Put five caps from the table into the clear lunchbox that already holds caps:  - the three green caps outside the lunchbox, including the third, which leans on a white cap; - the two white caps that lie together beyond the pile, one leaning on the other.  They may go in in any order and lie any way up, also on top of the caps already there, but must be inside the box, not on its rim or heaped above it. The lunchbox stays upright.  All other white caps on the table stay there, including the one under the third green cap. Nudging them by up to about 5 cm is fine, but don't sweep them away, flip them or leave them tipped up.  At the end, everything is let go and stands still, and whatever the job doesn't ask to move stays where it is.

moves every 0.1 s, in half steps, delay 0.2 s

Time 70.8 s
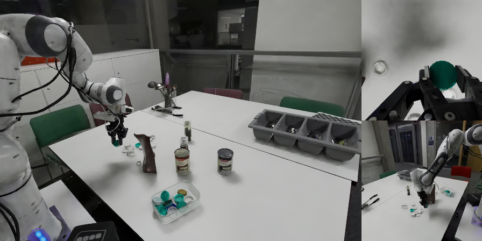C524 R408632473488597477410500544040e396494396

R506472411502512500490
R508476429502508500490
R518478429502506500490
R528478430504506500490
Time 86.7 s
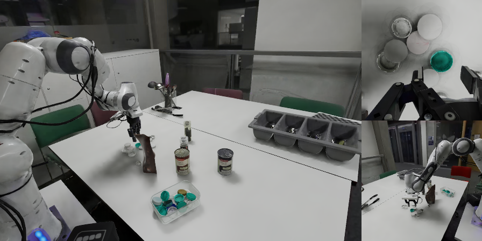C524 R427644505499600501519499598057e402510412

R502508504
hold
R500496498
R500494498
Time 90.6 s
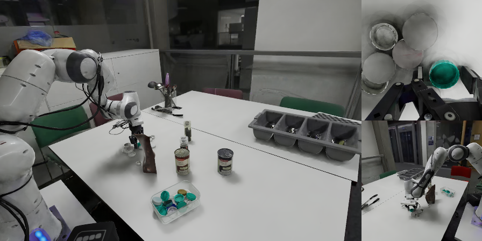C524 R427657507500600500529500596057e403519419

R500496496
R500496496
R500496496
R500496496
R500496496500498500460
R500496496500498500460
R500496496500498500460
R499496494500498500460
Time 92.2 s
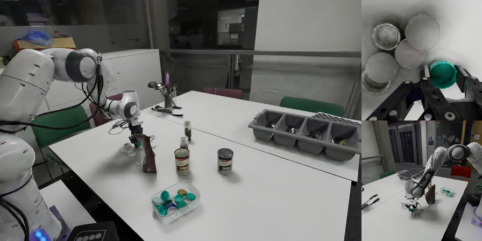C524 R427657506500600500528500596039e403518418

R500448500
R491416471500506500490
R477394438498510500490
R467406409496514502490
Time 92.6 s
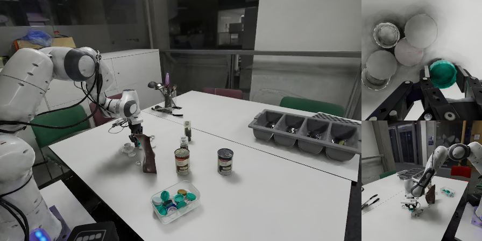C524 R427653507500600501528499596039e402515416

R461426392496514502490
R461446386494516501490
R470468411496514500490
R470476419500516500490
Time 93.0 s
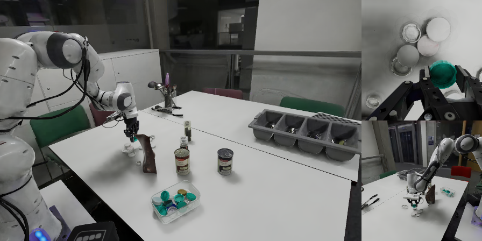C524 R424641498500600501531499595039e398504408

R471480421502516500490
R468482413502516500490
R474482433502514500490
R478478428502514500490
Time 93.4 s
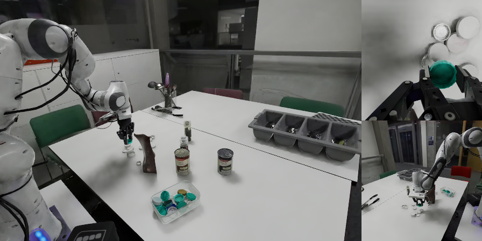C524 R420638486500600499534501594039e394497401

R479476426502516500490
R478476416502516500490
R482480434502514500490
R490478431504514498490
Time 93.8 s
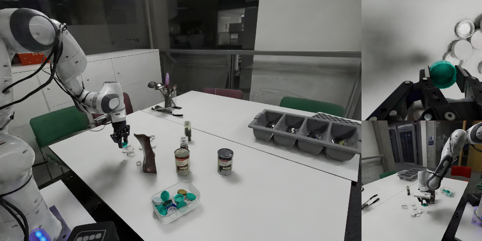C524 R416636473499600499539501592039e391491393

R495478426504516498490
R498478416504516498490
R500480434502514498490
R506478433502514498490
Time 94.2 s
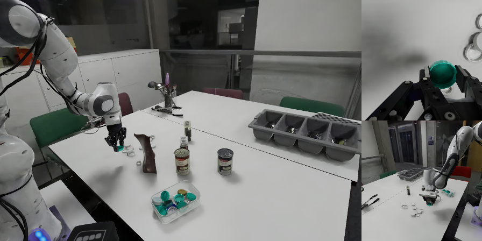C524 R414634463499600499542501591039e388487386

R514478430504514500490
R521478421504516500490
R519482437504510500490
R529482438504508498490
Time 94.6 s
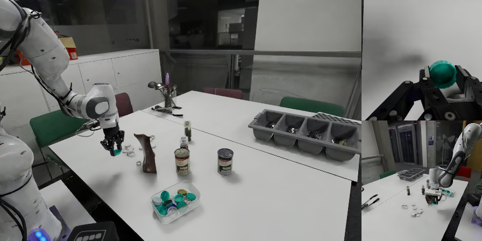C524 R415632450499600498549502587039e384483377

R535482438504508498490
R544482428504510498490
R538484445504508498490
R544484447504508498490
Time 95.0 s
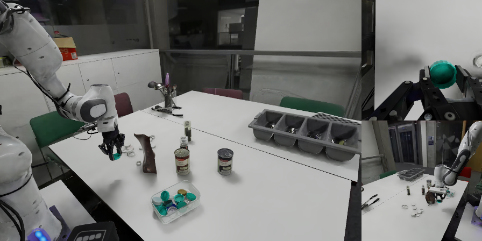C524 R418630439499600499553502585039e381481369

R550486446504508498490
R559486439502510498490
R551488452502508498490
R557488453502506498490
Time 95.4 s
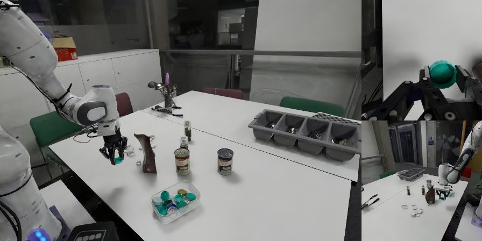C524 R423629430499600499557501582039e380480363

R563488450502506498490
R572486443500508498490
R561488455500506498490
R567488454498506498490
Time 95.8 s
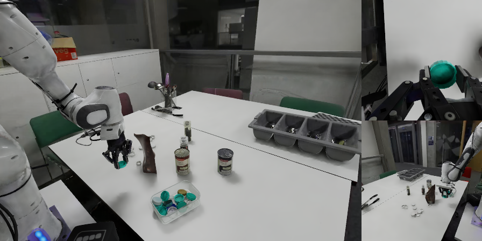C524 R430628422499600500561500579039e379480359

R573488453498506498490
R585486448496506498490
R574488459496504498490
R580486465496504498490
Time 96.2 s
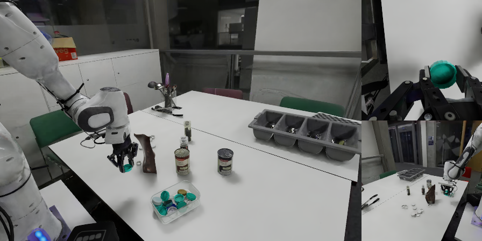C524 R439627413499600502565499576039e380480357

R587486468494506499490
R601488464494506499490
R587492470492504501490
R594496473492504501490
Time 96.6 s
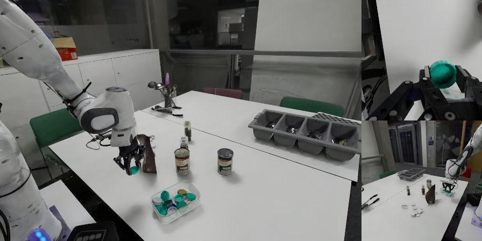C524 R448626407500600504568497573039e381480356

R598498479490506503490
R611498481490508503490
R619498484492510503490
R624500490492510503490
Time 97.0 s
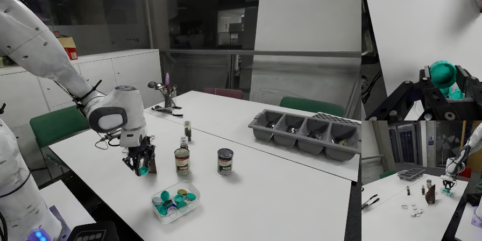C524 R459624403501600504571496570039e384480358

R614504495493510505490
R612514497493510505490
R613524501495512507490
R597526501495510507490
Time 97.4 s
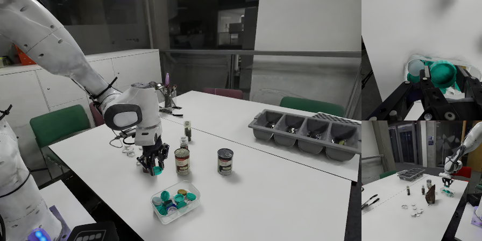C524 R473622401502600503575496566039e391482362

R591544502495510507490
R587560502494512505490
R575576503494514505490
R565586505496516504490
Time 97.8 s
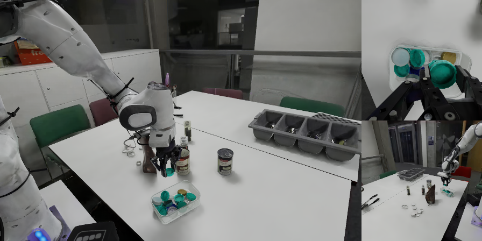C524 R485625400502600502579497562039e400485368

R553570506496510502490
R543568507498508500490
R536560512498508500490
R530552513500508500490
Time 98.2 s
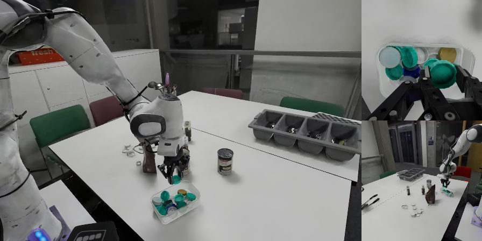C524 R490633399500600501583500556039e408489374

R528548513
R526544513
R526540513
R526536513
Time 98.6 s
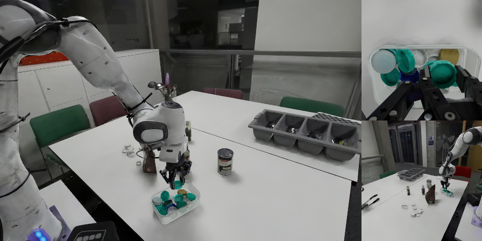C524 R491640399499600500585501553039e413493378

R524534515
R524534513
R524534513
R524530513
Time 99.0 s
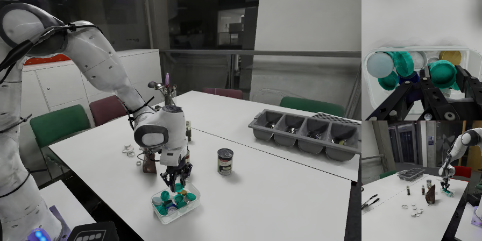C524 R491643399499600500585501552039e415494379

R524526513
R522520516
R522516516
R522514516
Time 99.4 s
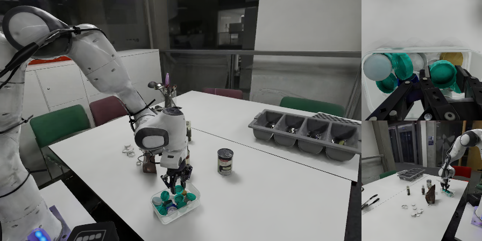C524 R491646399499600500585501552039e417496380

R522514514
R519514510
R513512507
R506508503
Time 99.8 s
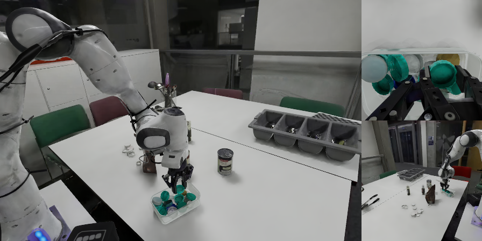C524 R493647400499600500585500552039e418496380

R502502502
hold
R498496500
R498496500
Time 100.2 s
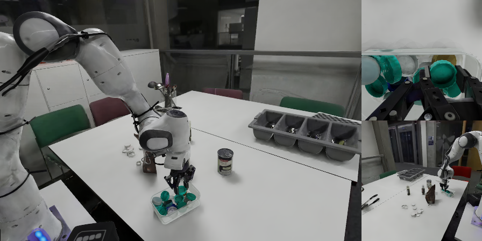C524 R494649401499600500585500552039e420498381

R496496498
R496496498
R496496498
R496496498
R496496498
R496496498
R496496498500500500514
R496496498500500500509
R496496498500500500509
R496496498
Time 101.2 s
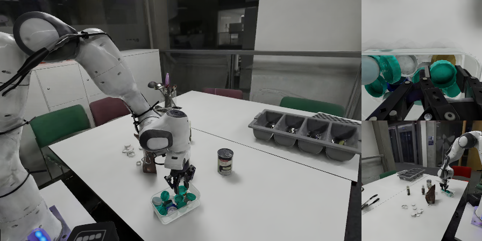C524 R494648401499600500585500552039e420498381

R496498498
hold
hold
hold
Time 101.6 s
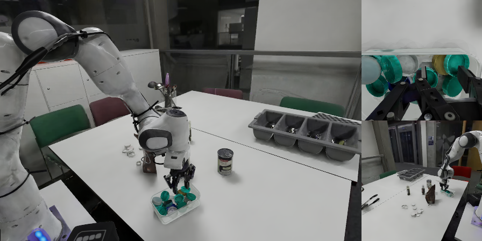C524 R494648401500600500585500552048e419498381

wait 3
R496468500
R490434501
R448410502500482500500
R406398503498466502500
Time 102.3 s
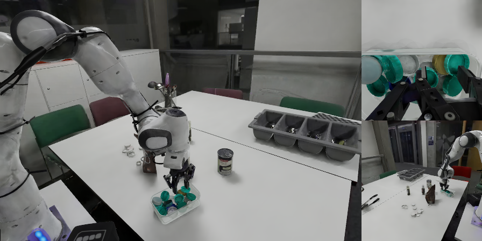C524 R494647401500600501585500552048e418496380

R379414502496460502500
R371434499496462502500
R375454494496464502500
R404470491498472502500
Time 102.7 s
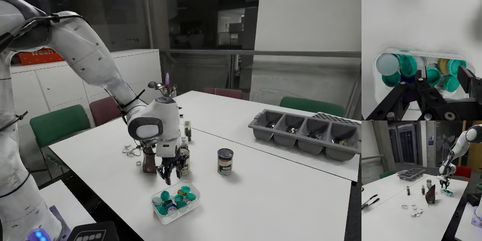C524 R485635403501600501577498564048e407489374

R413476494498472502500
R415478500498470500500
R408478507498468500500
R425480509498474500500
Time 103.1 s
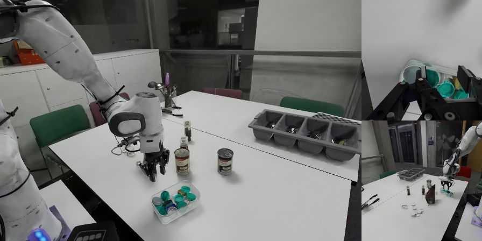C524 R472631403500600501568499573048e397484368

R424480519498474500508
R423482527498470498508
R415482534498468498506
R431486528498474498500
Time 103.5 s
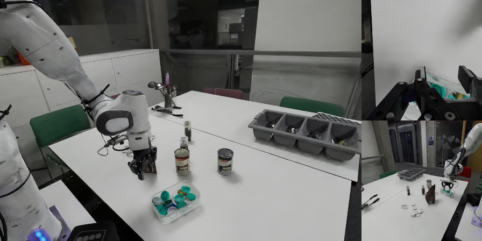C524 R458629405499600501556499583054e389481363

R433488534498474498500
R436490542498472498500
R432492552498468500500
R445494545498474500500
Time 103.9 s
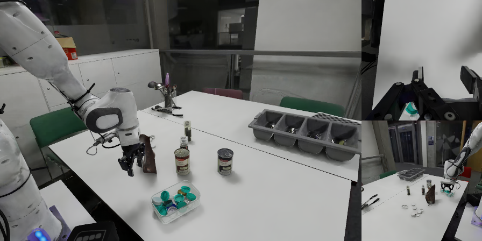C524 R447627410500600501544499590056e383480359

R445496551498472500500
R446496557498472500500
R439498567498468500500
R450498558498476500500
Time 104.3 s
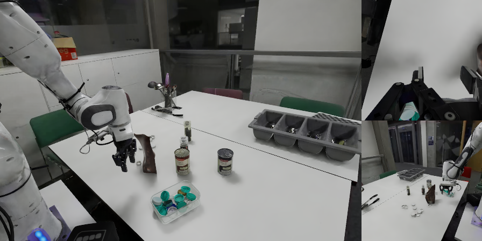C524 R438627417500600501530499595056e380480359

R453500564498476500500
R456502572498474502500
R453504584500470502500
R464506575498476502500
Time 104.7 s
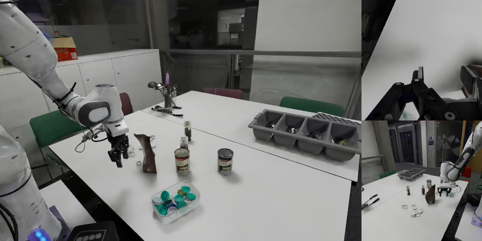C524 R430627425501600500516499599056e379480360

R465512579498476502500
R465516585496474502500
R463518597496470504500
R469518584496476504500
